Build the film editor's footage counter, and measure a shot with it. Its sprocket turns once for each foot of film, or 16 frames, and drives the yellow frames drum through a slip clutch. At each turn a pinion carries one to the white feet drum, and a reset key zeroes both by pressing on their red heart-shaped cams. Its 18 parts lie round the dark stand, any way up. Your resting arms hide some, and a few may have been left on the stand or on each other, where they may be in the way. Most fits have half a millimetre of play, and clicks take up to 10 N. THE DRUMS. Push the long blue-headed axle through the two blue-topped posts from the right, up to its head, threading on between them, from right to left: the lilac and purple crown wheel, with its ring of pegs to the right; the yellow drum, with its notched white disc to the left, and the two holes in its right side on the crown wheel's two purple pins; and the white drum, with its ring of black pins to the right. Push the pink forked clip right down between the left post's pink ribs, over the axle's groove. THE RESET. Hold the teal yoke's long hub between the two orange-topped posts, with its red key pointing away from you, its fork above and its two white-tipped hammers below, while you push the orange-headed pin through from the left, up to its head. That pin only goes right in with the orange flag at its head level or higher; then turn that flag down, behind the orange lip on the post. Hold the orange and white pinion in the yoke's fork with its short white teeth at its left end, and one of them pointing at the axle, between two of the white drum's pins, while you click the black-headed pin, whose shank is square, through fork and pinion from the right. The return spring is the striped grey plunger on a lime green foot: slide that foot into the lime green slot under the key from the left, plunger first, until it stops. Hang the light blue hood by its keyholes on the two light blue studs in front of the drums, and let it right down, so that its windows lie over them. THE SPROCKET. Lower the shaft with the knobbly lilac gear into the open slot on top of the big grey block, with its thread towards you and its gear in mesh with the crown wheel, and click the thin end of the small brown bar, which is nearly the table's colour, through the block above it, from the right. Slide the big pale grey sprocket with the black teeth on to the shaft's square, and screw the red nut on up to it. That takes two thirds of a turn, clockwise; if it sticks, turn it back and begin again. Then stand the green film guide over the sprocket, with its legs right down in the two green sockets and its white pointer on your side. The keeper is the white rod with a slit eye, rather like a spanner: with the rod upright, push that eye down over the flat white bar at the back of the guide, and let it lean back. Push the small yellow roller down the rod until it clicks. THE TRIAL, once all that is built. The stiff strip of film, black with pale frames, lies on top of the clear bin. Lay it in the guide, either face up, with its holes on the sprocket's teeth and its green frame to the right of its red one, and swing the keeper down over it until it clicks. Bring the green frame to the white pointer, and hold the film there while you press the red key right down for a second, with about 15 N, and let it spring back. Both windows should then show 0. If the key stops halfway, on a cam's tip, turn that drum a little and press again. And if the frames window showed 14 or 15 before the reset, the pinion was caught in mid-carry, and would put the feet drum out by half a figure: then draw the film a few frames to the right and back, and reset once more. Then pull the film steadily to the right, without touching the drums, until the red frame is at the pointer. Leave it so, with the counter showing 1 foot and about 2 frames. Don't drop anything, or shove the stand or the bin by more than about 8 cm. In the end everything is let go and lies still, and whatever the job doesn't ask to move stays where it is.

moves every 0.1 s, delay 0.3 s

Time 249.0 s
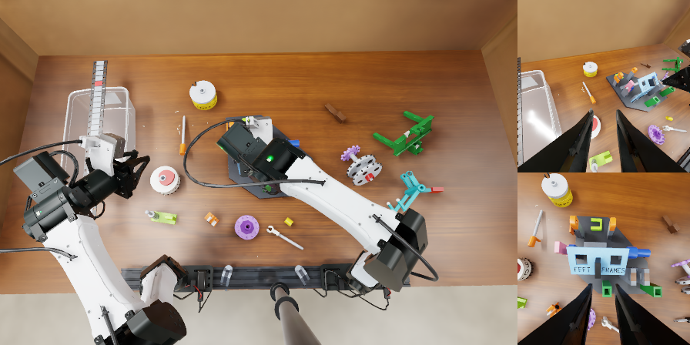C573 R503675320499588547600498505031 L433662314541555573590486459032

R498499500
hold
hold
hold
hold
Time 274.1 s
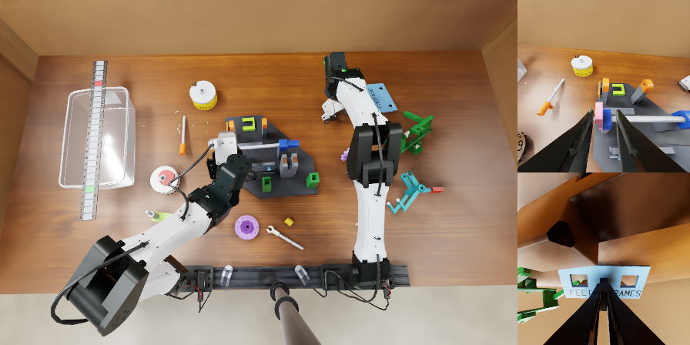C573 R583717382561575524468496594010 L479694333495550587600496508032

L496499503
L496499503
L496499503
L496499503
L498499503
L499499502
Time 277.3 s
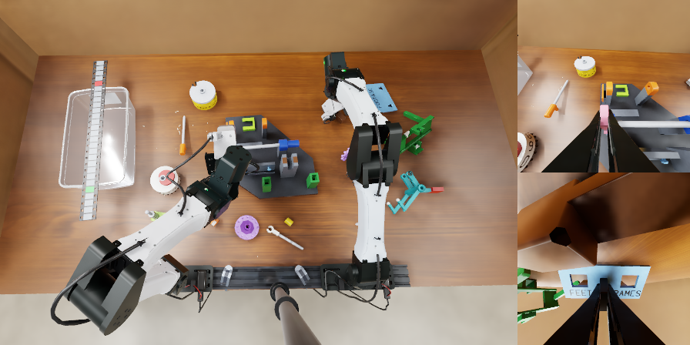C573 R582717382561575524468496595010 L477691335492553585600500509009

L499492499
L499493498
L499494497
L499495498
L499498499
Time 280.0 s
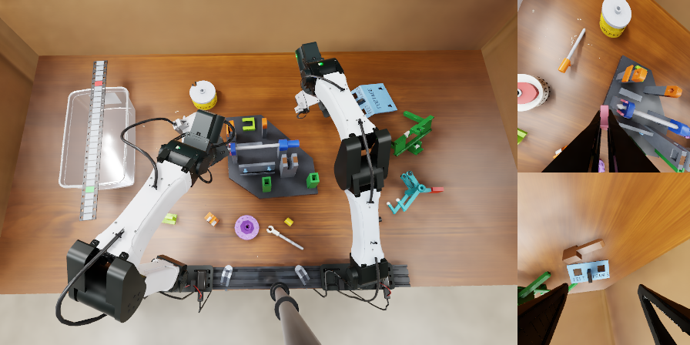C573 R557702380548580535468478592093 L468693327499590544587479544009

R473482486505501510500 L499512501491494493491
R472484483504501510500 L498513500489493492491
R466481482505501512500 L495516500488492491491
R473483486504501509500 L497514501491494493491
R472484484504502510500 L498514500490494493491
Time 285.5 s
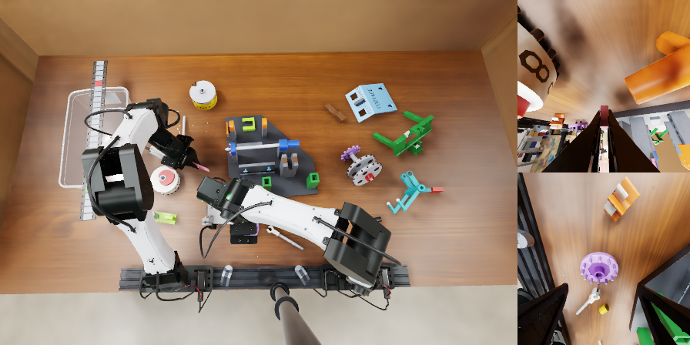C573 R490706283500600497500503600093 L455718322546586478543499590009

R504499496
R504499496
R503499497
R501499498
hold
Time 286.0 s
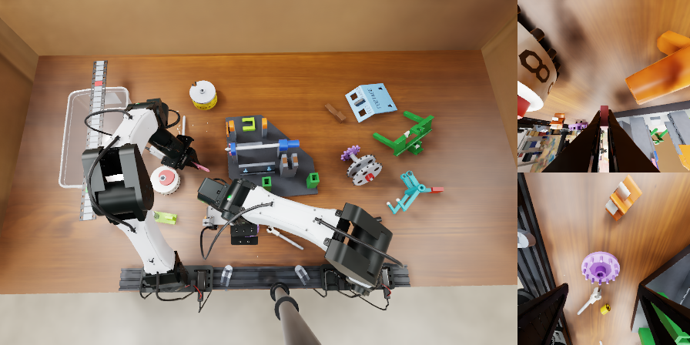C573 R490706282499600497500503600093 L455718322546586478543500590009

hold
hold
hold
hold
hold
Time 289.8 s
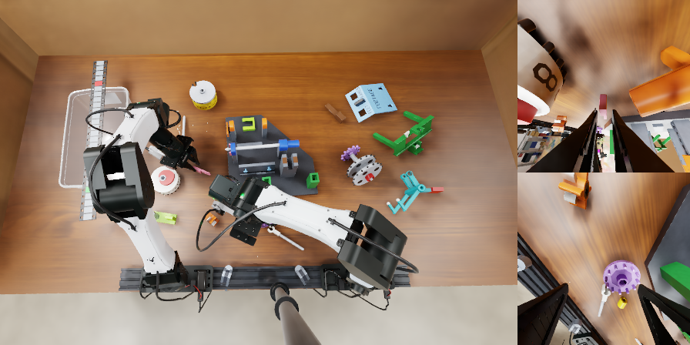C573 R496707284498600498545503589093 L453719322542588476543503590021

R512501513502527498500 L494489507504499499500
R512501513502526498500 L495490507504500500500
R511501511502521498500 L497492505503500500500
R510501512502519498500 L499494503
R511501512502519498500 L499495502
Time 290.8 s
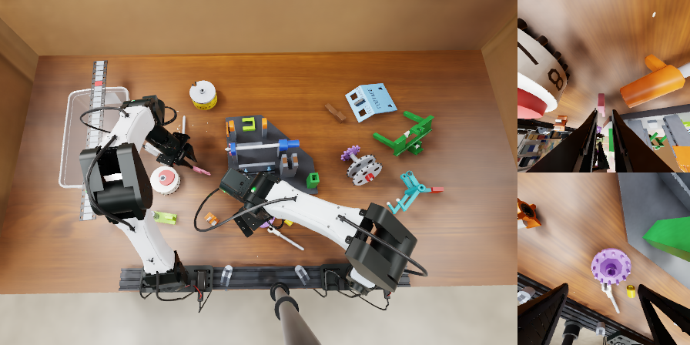C573 R502707288499600499582501557093 L451717324542588479543500590021

R505501508502503499500
R505501508502503498500
R505500508502503498500
R504500506
R502500504
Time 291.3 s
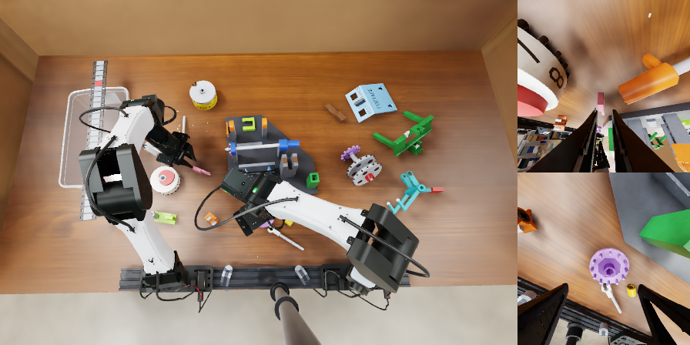C573 R503707289500600500584501554093 L451717324542589480543500590021

R501500502
hold
hold
hold
hold
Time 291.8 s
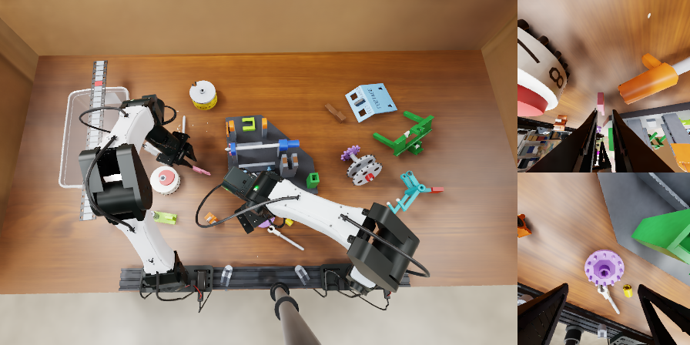C573 R504707290501600501585499552093 L451717324542589480543500590021

R497511502500500501500
R496520503501500502500
R499523502
R506527496498499497500
R507527495497499496500
R507526495497499496500
R507524495497499496500
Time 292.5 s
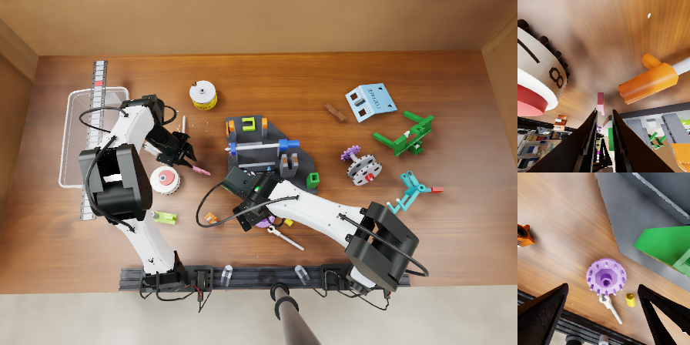C573 R502710292496600504585501552093 L451717324542589480543500590021

R506519495498499497500
R506518495497499497500
R507518494497499497500
R507519494497499496500
R508519493497499496500
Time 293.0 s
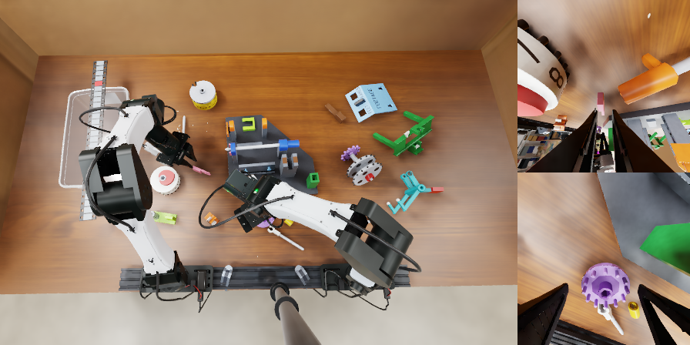C573 R502715292497600504586500552093 L451717324542589480543500590021

R507516494497499497500
R506514494497499497500
R505512495498499497500
R505511495498499497500
R505510495498499497500
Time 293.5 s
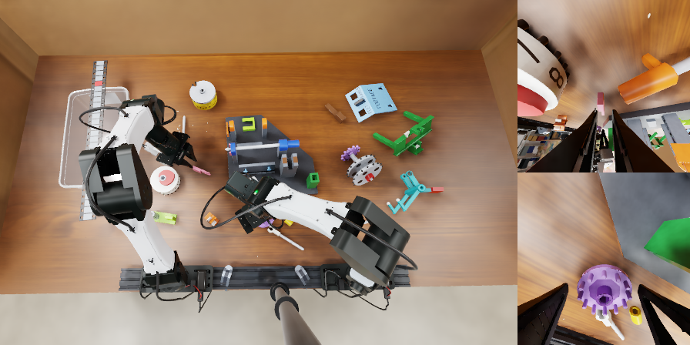C573 R503718291499600503586500552093 L451717324542589480543500590021

R505510495498499497500
R504509496498499498500
R502505497
R501502498
hold
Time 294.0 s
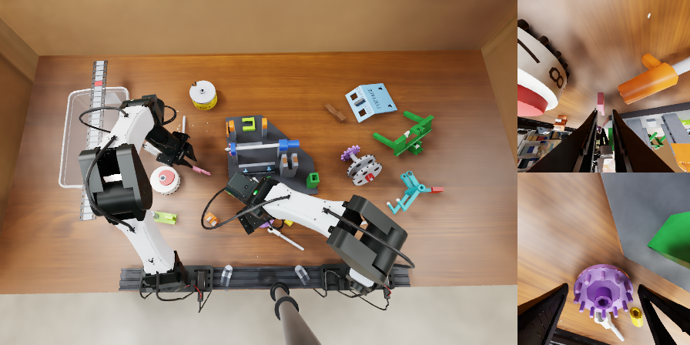C573 R504720291500600502586499552093 L451717324542589480543500590021

hold
R499500500500499500460
R499500500500499500460
R499500500500499500460
R499499500500500500460
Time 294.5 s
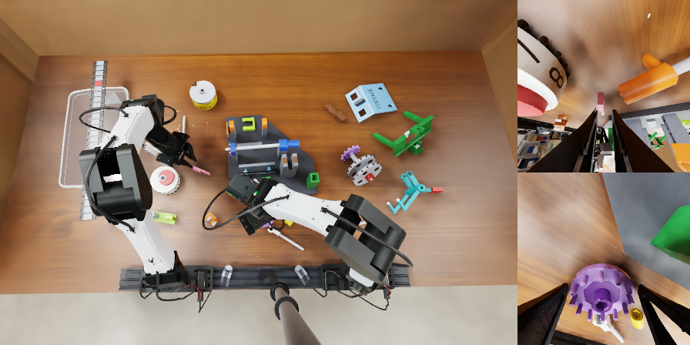C573 R504721290501600501586498552083 L451717324542589480543500590021

R499499500500500500460
R499499500500500500460
hold
hold
hold
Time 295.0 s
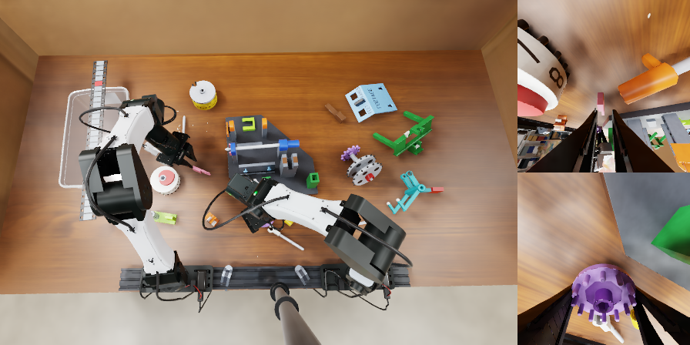C573 R505721290501600501585498552071 L451717324542589480543500590021

hold
R501488499 L504497499504505499540
R502476498498500500490 L507494499508509499540
R499463503499502506490 L512488498513514498540
R490453511502504516490 L515483494516518497523
R490446516503508523490 L520480491517521496511
R494445517502509527490 L522480490517522496500
R499448515500510527490 L523481489517523496500
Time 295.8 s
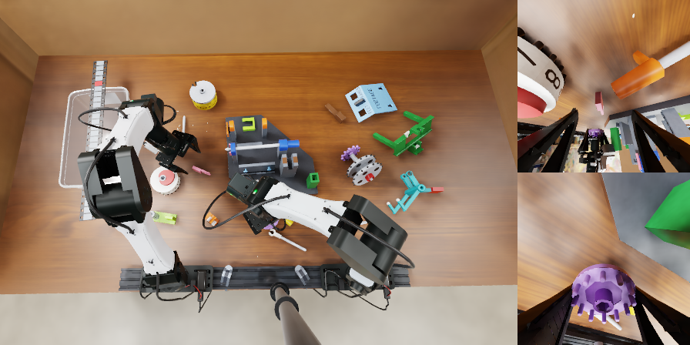C573 R507718289504600498586497552071 L451715325541590484549493587078

R503453511498509527490 L523482489517523495500
R504457508498509526490 L523482489517523495500
R504457507498508526490 L523482489517523495500
R504455507498508527490 L524482488518523495500
R504454507498509528490 L524482488518523495500
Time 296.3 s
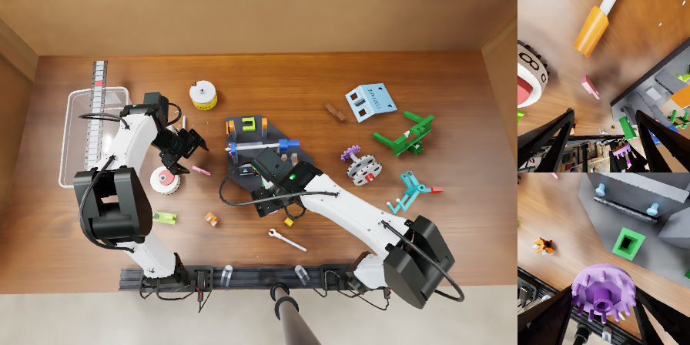C573 R509699297474596503590523538071 L457708324541591494569474568084

R504454506498508528490 L523482487517523495500
R503454506498508528490 L523483488517523495500
R503454506498509528490 L523483488518523496500
R504453505497509528490 L524483488518524496500
R505453505497509528490 L524483487517524495500
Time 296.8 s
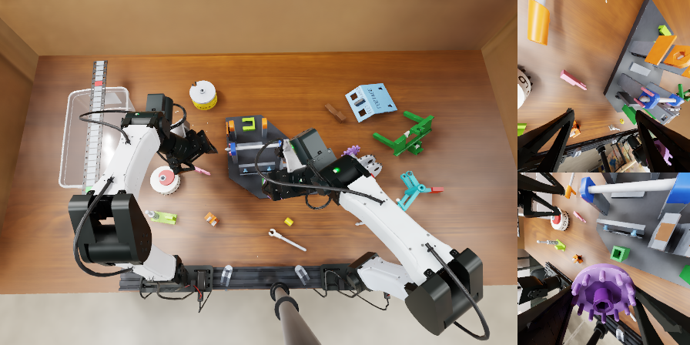C573 R514682304443582510581553524071 L463700322544590505582457537084

R505453505497509528490 L523484488517524495500
R505457502496508525490 L523485487517524495500
R505460500496507523490 L524484487518524495500
R504469498496505519490 L524483487518524495500
R505476496497504515490 L524483487518524495500
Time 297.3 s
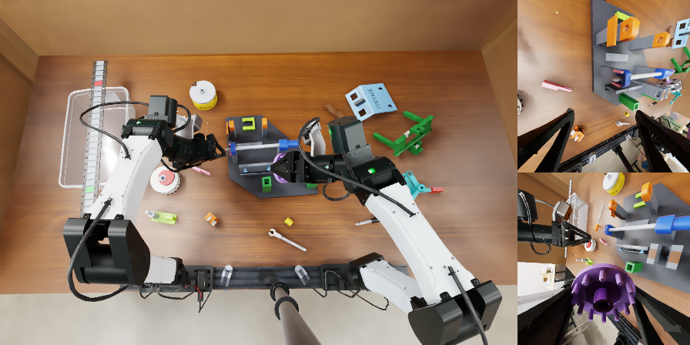C573 R518668311425562520565574515071 L469694321549587511586450507084

R503485494497502510490 L524484487518524495500
R501489493498501507490 L523484486518524495500
R500491493499500505490 L523484486518524495500
R500492493500500504490 L523484486518524495500
R501492494500499504490 L524484486518524495500
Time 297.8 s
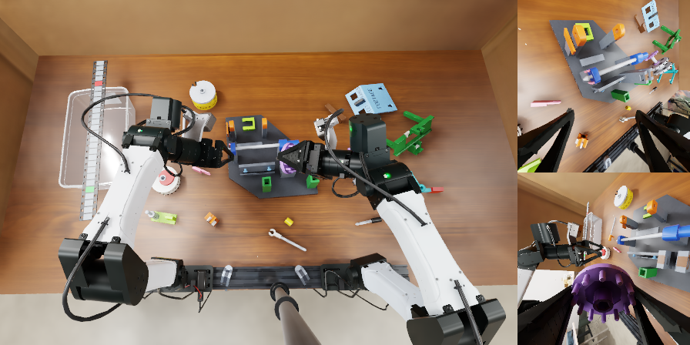C573 R520661313417549526553585508071 L475687320556581517582450473084

R501492494501499503490 L524483486518524495500
R500494495 L523482486519524495500
R500496496 L523481487520524495500
L523480488520524495500
L523479488520524495500
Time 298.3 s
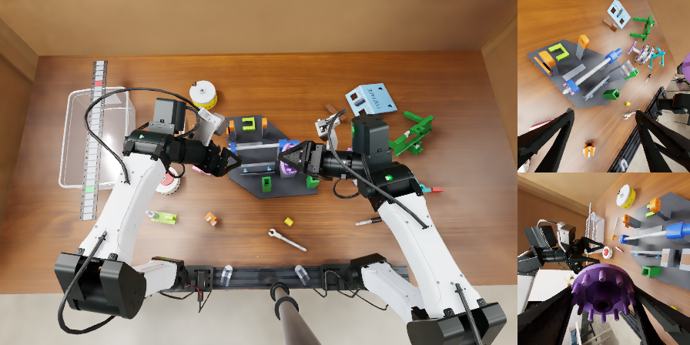C573 R520659312415547525550586508071 L483680319564575518567457440084

L523477489521525494500
L524473490522525494500
L524470491523525493500
L523470490522524493500
L523471489522524493500
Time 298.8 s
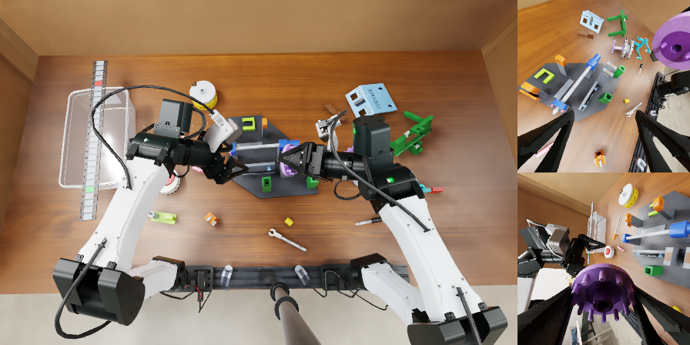C573 R520658311415546525549587508071 L490674317571569515547471417084

L523472488521524494500
L523473487521525494500
L522474488521525494500
L521478490519523494500
L520482491517521494500
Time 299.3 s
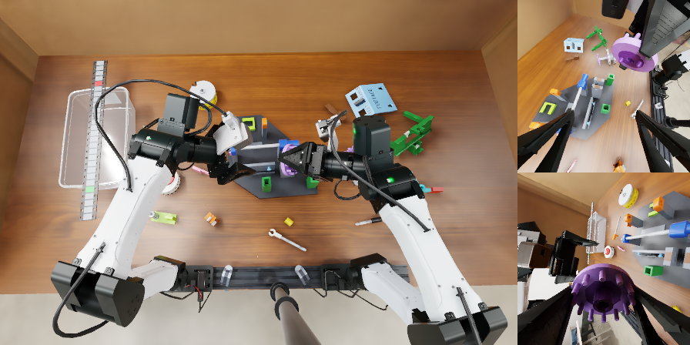C573 R520658311415546525549587508071 L496666316577563512524489403084

L517486492513518495500
L515488492511516496500
L514489494509514496500
L514490494508512496500
L512491494507511496500
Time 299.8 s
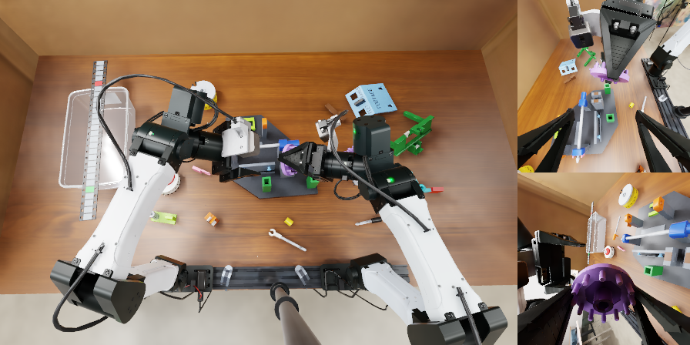C573 R520658311415546525549587508071 L502658314581558507501510400084

L512491494506510496500
L512491495506510496500
L511493495504508496500
L509496495502506496500
L508497496501505497500
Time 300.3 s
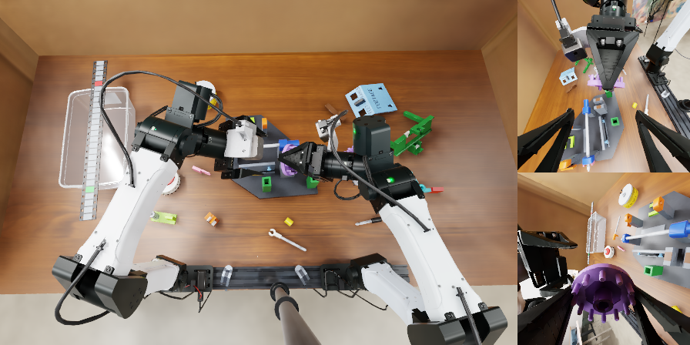C573 R520658311415546525549587508071 L505655314582557504491520402084

L507497496500504497500
L507497496500504497500
L507497496500504497500
L506498497500503497500
L503498498
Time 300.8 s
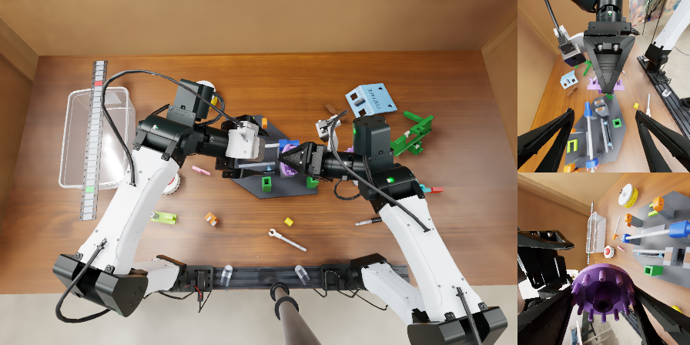C573 R520659311415546525549587508071 L506654313583556503488522403084

L502499499
hold
hold
hold
hold
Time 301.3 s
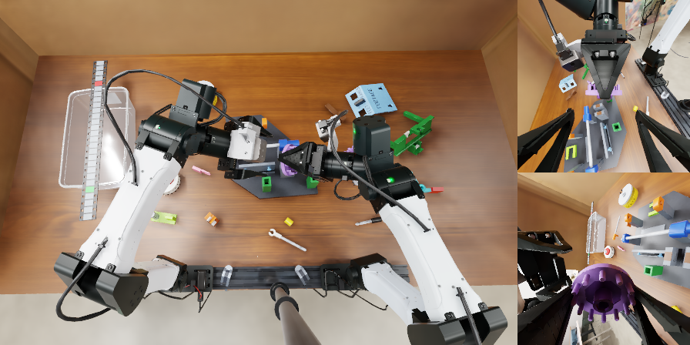C573 R520659311415546525549587508071 L508653312585553500486523404084

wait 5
L508505502
L517509504500499501500
L522516503497498501500
L519522501494497503500
L513522501492496504500
L510519501493496504500
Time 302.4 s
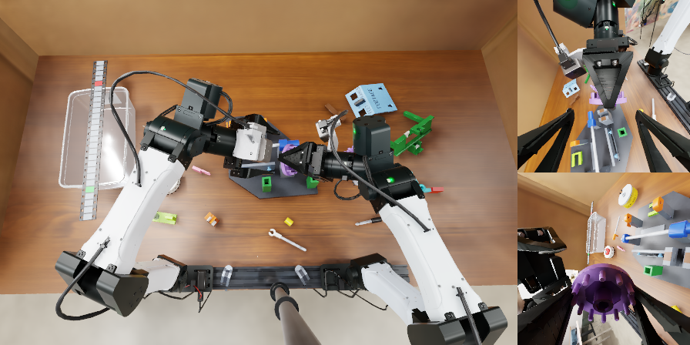C573 R520659311415546525549587508071 L513652313586551501484529405084

L509517502495497504500
L508516501495497503500
L506516501496497503500
L503514501496497503500
L503513501496497503500
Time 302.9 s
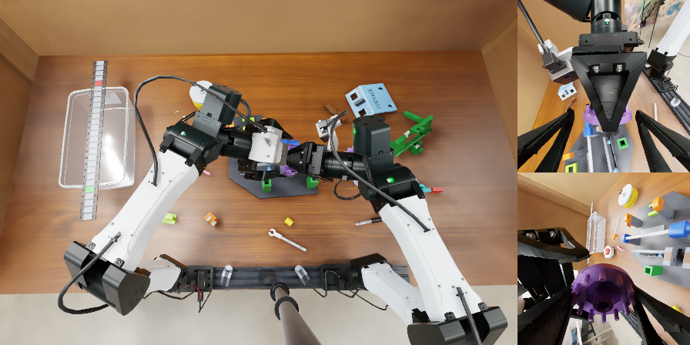C573 R520659311415546525549587508071 L520657313586551499484526405084

L503513501496498503500
L504515500496498504500
L503514500497498504500
L501512501497498503500
L499510502497498503500
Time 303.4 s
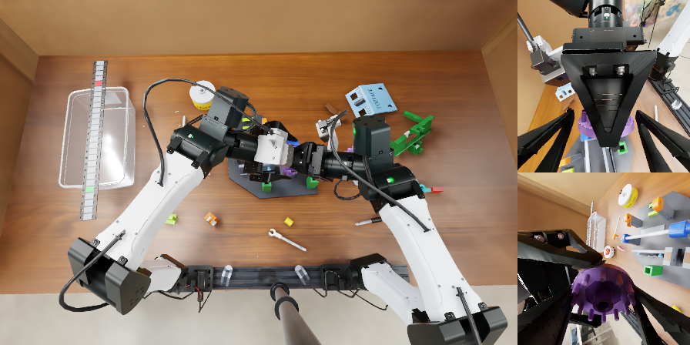C573 R520659311415546525549587508071 L522658312586552499484524404084

L498510503498498503500
L498509503498498502500
L498508502498498502500
L498507502498498502500
L499505502
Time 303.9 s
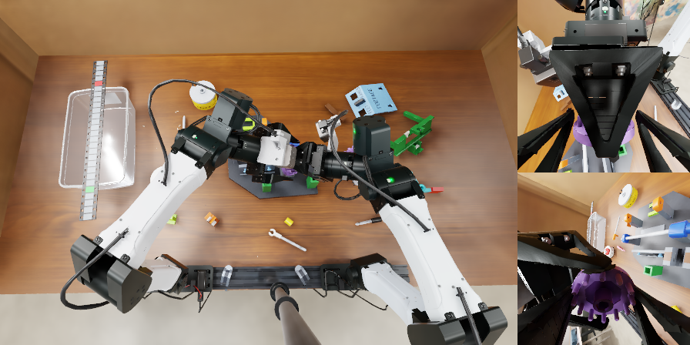C573 R520659311415546525549587508071 L523660312585553498484523404084

L499503502
L499502501
hold
hold
L499499500500500500460
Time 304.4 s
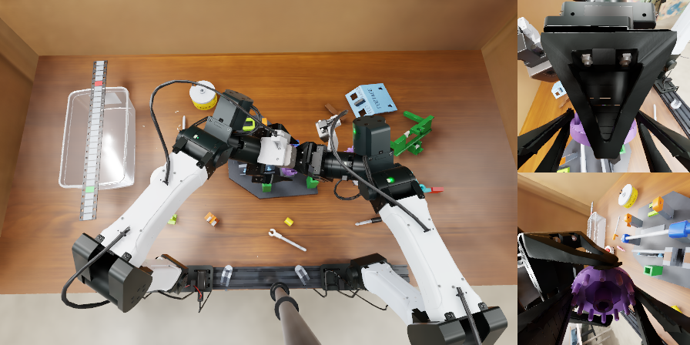C573 R520659311415546525549587508071 L522662312584554498485521403084

L500499500500500500460
L500499500500500500460
L500499500500500500460
L500499500500500500460
hold
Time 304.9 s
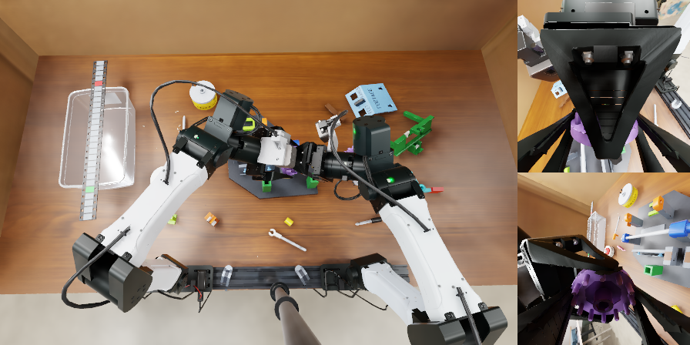C573 R520659311415546525549587508071 L522662312584554499485521403072

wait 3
R500500501500500500514
R500500501500500500514
R500500501500500500512
hold
hold
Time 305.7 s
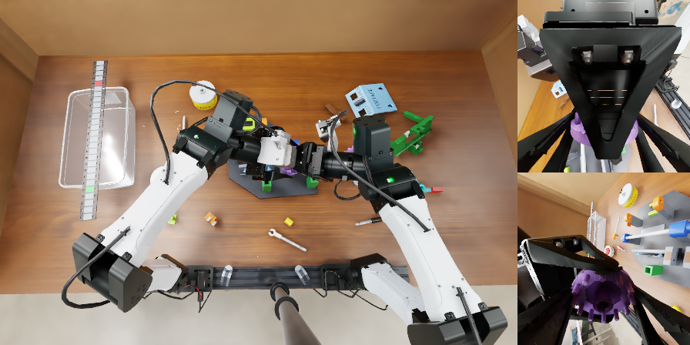C573 R520659311415546525549587508078 L522662312584554499485521403072

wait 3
R507498496
R514495492499498500500
R518490490
R518483492505497501500 L500497500
R517480498511496499500 L499496500
R515475501516495498500 L499496500
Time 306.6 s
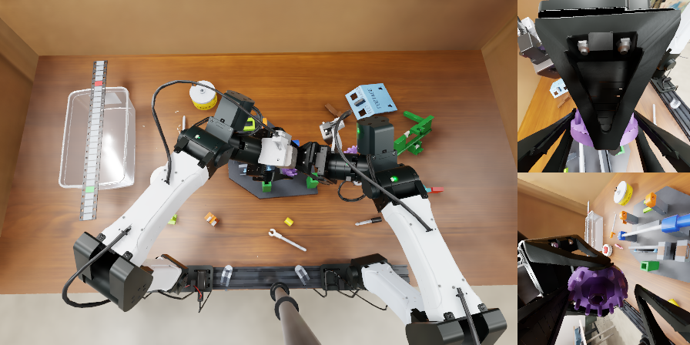C573 R524659309415548522550587502084 L523663312584555497484520403072

R510473508522492496500 L499496500
R504473514526490494500 L499496500
R501476516527488493500 L499496500
R501480516527488491500 L499496500
R502482517527488490500 L500496500
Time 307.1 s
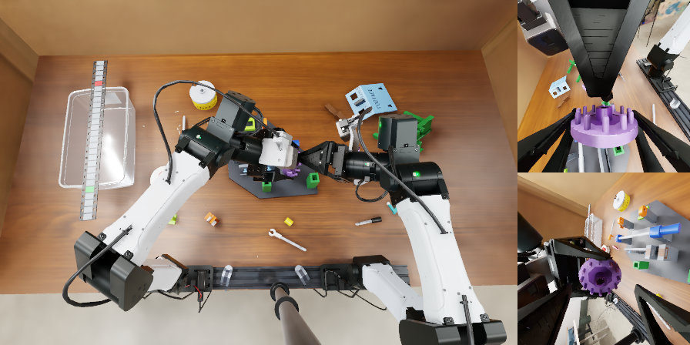C573 R530654310417549526553584512084 L523663312584555497484520403072

R502483518527488489500 L500496499
R502486518526488489500 L500497499
R503487518526487488500 L500497499
R503491518525487487500
R503492520526486487500
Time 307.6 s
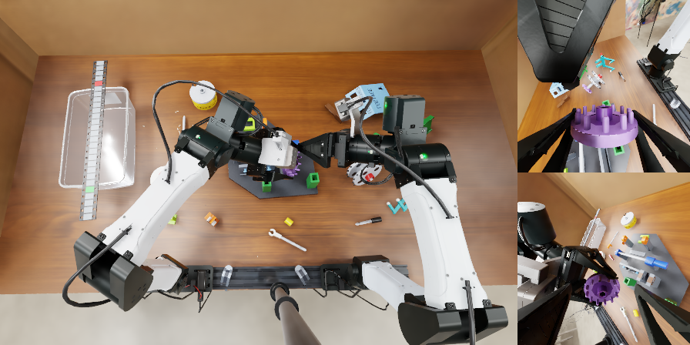C573 R530647317418549530558570543084 L523663312584555498484520403072

R503497520525486487500
R503500520524485486500
R504506520523484486500
R504509522522483485500
R505516522520481485500
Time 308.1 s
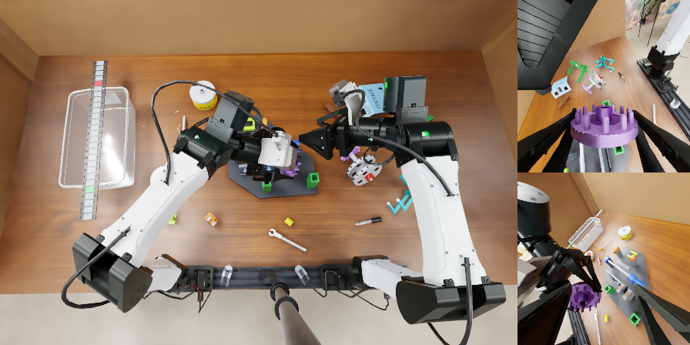C573 R531645325421553531558545568084 L523662312584554498484521403072

R505520522520480485500
R505528521518478485500 L496506508500497504490
R505532519517477485500 L491512516501493509490
R505536516515477487500 L487520526501490513490
R505537514513477488500 L485528532500488517490
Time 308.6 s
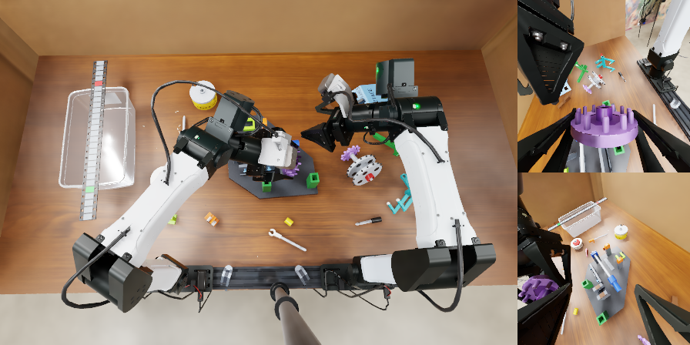C573 R532654334426562525545518588084 L523662312584554498484521404072

R504527509510481491500 L488530529499489516490
R503528508508482492500 L487533529500489517490
R503531506507481493500 L485532531500489517490
R503529505506483494500 L486530529499489516490
R503530503504483495500 L486531530499489517490
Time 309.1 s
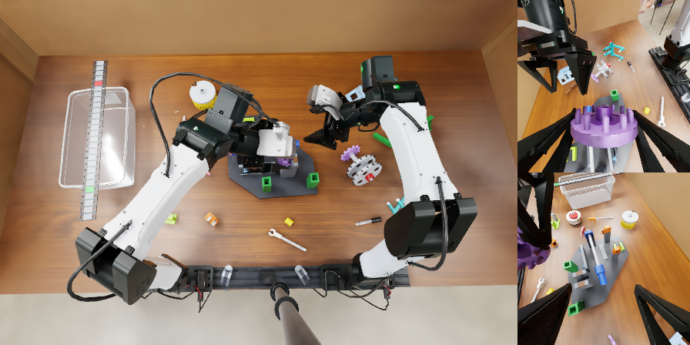C573 R534669338431571514523504597084 L518666320575565509493522403072

R503526501503485497500 L486531528499489516490
R502523502503486498500 L486529527499489515490
R501514502503490499500 L488525519498492512490
R500509501502492499500 L490523517498493511490
R500507501501494500500 L491522515498494510490
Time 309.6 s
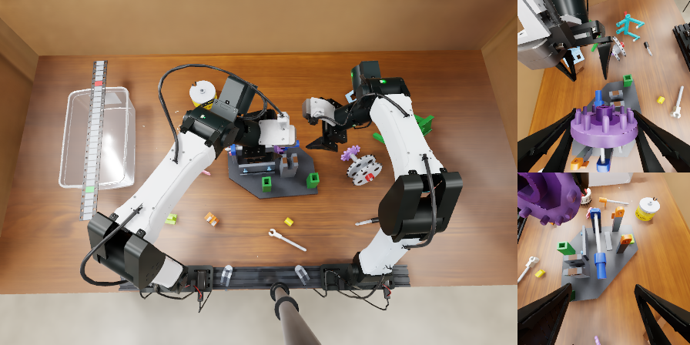C573 R535682339434575502504501600084 L514672330562576519501524403072

R500508502500495500500 L491523515498494510490
R499508501500496500500 L491523513497494509490
R499506502500497500500 L492521512497495509490
R499502501 L493520511497495508490
R499502501 L494520511497495507490
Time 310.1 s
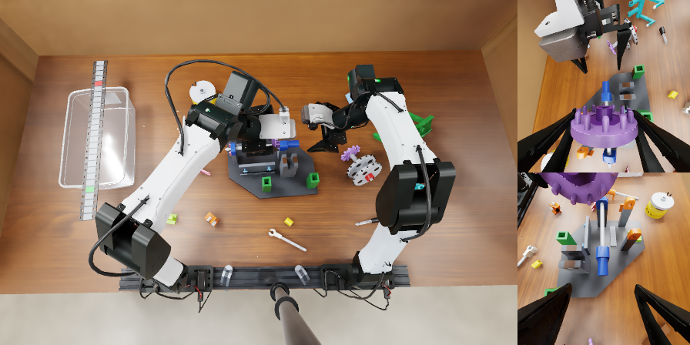C573 R535687339435576498497501600084 L511675335555580523505525403072

R498501501 L494521511497495507490
R498500501 L495519510497496507490
L495518507497497506490
R498500501 L495516505497498505490
L496516503497498505490
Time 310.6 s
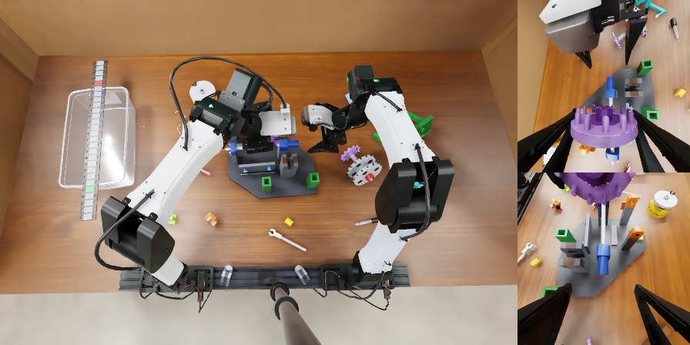C573 R535687339436576497496500600084 L510676338551582525507525403072

R498499501 L496516503497498504490
R499499500 L496516503497498504490
R499499500 L497514502497499504490
L497509501498499503490
L498504501
